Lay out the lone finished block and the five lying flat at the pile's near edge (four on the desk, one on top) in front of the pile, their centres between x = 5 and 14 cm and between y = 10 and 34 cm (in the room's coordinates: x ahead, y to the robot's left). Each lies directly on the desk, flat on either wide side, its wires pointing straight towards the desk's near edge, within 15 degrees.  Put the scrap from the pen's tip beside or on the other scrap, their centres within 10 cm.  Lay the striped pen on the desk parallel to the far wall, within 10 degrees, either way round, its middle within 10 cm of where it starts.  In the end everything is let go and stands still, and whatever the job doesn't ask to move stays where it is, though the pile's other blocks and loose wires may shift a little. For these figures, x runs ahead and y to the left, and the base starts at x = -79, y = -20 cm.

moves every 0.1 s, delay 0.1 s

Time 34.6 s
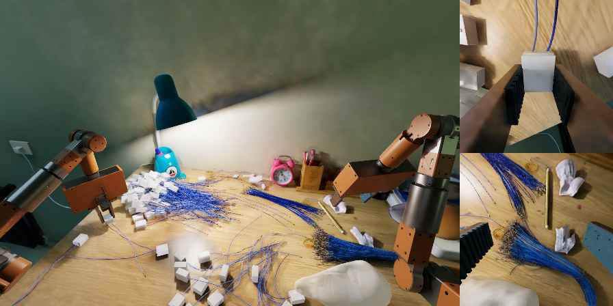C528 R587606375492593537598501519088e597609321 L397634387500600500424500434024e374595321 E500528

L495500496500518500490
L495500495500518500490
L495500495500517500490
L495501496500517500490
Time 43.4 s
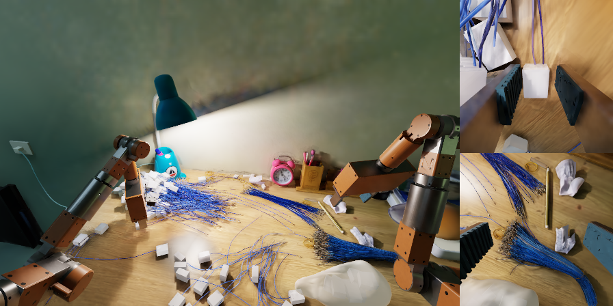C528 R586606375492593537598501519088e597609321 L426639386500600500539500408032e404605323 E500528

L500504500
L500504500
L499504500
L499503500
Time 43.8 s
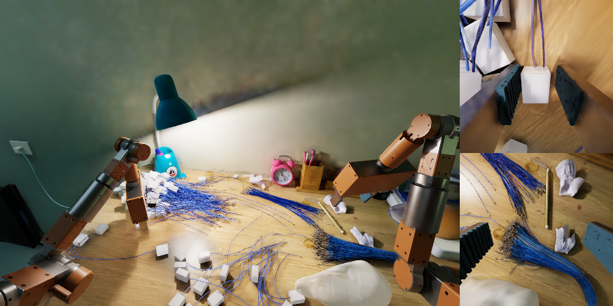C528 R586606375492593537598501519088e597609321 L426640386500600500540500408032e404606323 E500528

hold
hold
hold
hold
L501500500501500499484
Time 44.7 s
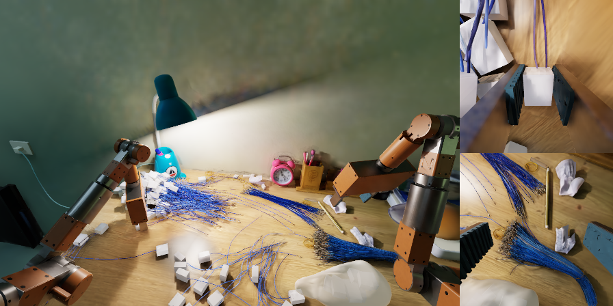C528 R586606375492593537598501519088e597609321 L426640386500600500539500408024e403606323 E500528

L493485495501511500490
L493488496501512500490
L494491496500512500490
L497495498500506500490
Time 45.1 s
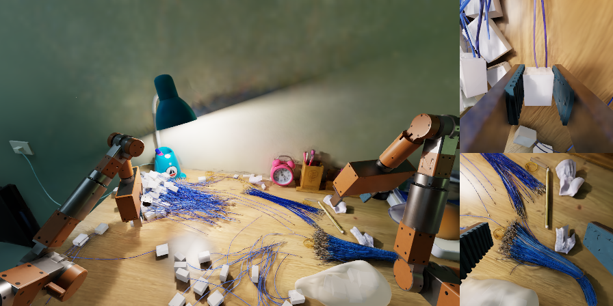C528 R586606375492593537598501519088e597609321 L424635384500600500523500403024e401604323 E500528

hold
hold
hold
L496500497501508499490
L493500495501517499490
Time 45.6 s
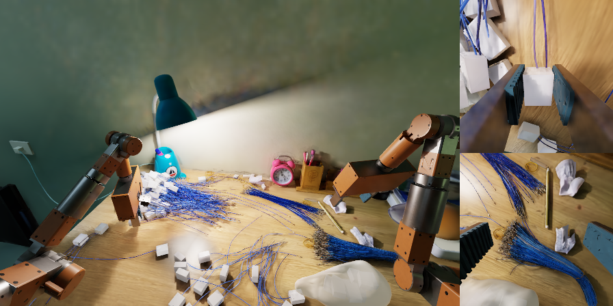C528 R587606375492593537598501519088e597609321 L423634384500600500517500401024e399604323 E500528

L490501493500518500490
L490501493500517501490
L490500493500518500490
L490500492500518500490
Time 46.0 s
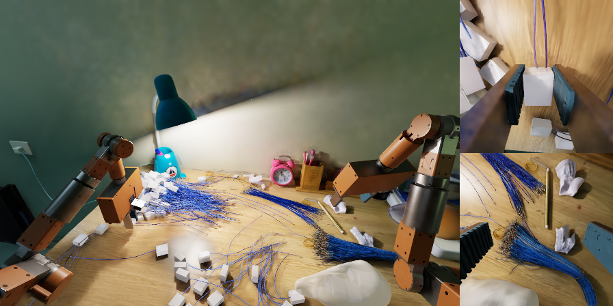C528 R586606375492593537598501519088e597609321 L420634381501600501494501400024e394604322 E500528

L489501493500517500490
L490501493500518500490
L490500493501518500490
L490500493501517500490
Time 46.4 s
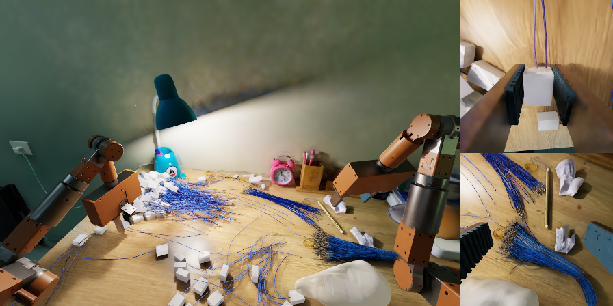C528 R587606375492593537598501519088e597609321 L415634378501600500462501407024e386605320 E500528

L490501492500517501490
L490501492500518500490
L490500493500518500490
L490500493500518501490
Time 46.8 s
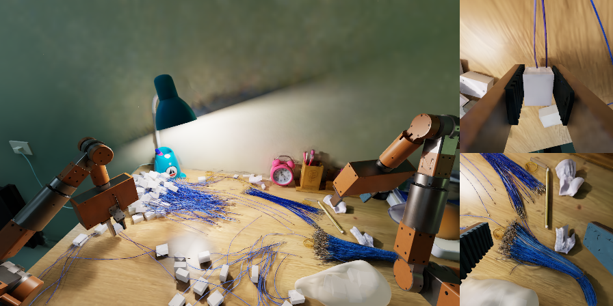C528 R587606375492593537598501519088e597609321 L411635374501600500438501421024e379605318 E500528

L490500493500518500490
L490501492500517500490
L490501492501517500490
L490501493500518500490
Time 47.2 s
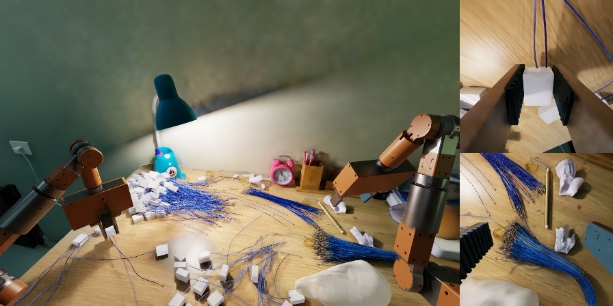C528 R587606375492593537598501519088e597609321 L407635371501600501419501441024e373604316 E500528

L489500493500518500490
L490500492500518500490
L490501492500518500490
L490500493501518500490
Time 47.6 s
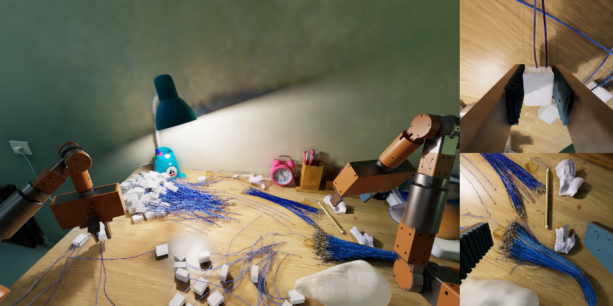C528 R587606375492593537598501519088e597609321 L403635368501600500406501467024e366603313 E500528

L490500493500517501490
L490501492500517501490
L492504494500518500490
L493507495500518500490
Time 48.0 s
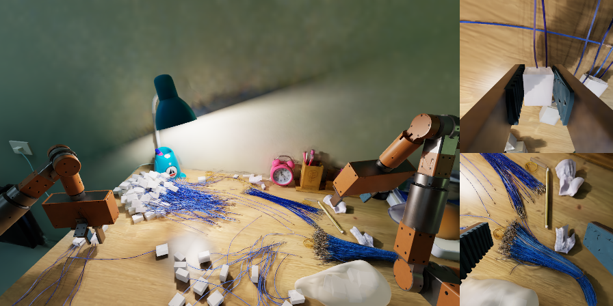C528 R587606375492593537598501519088e597609321 L399635365500600501400500494024e360602310 E500528

L496509497500518500490
L498510499500518500490
L500507499500510500490
L500506499
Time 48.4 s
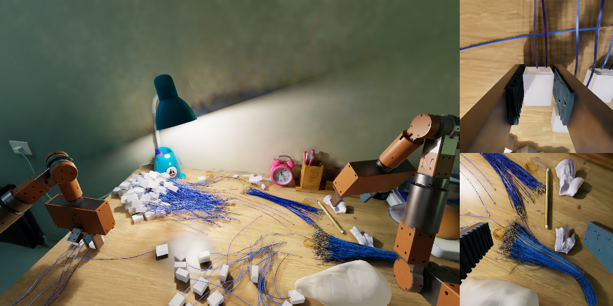C528 R587606375492593537598501519088e597609321 L398639364501600501402500520024e357601307 E500528

L500505500
L500504500e495497498
L500502500500500500516e495496499
L499500500500500500516
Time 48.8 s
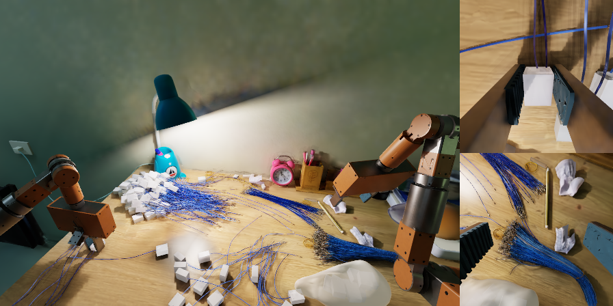C528 R587606375492593537598501519088e597609321 L398641364501600501402500521027e356602307 E500528

L500500500500500500510
hold
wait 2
L500495499
L500490499
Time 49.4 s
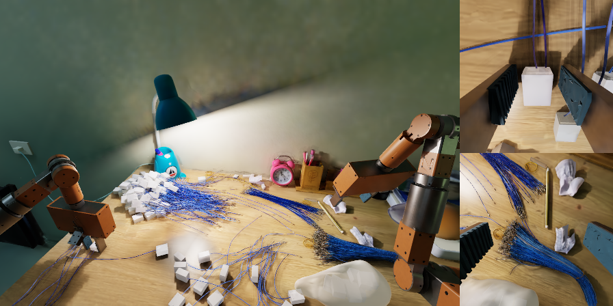C528 R587606375492593537598501519088e597609321 L398641363500600500402500521039e356601307 E500528

L502484503500498500500
L503479505500496500500
L504483506501493500500
L505489507501490500500
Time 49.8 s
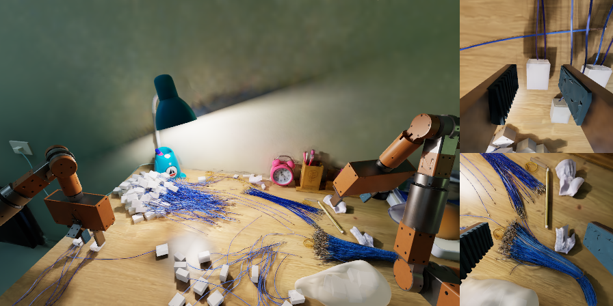C528 R587606375492593537598501519088e597609321 L398634365500600500401500517039e357598309 E500528

L503495504500494500500
L501498501
hold
hold
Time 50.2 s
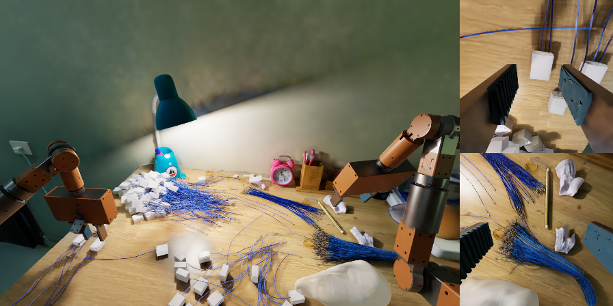C528 R587606375492593537598501519088e597609321 L399632366500600501400500509039e359597311 E500528

hold
L503500505500492500492
L505500509500484500492
L506500511500483499500
L507499511500482499500
L507499511500482500500
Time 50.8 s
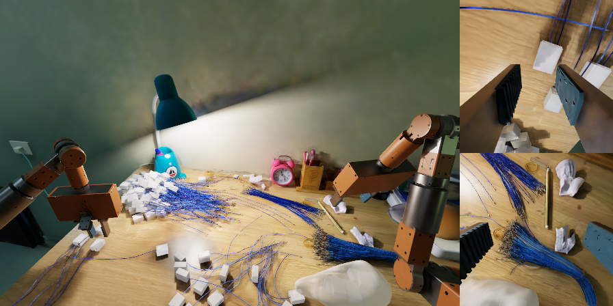C528 R587606375492593537598501519088e597609321 L401632369501600500401501487032e363597314 E500528

L507500512500483500500
L507500512500482500500
L507499512500482500500
L507499511500483500500
